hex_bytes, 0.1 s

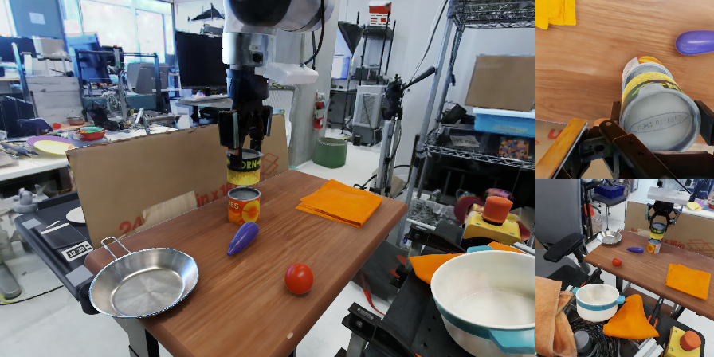R -33 176 543, -1 100 -1, -47 -1 -88, 67. Camera 303, 2 36 93, 100 -5 0

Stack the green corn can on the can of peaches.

80280282A8008008003FA
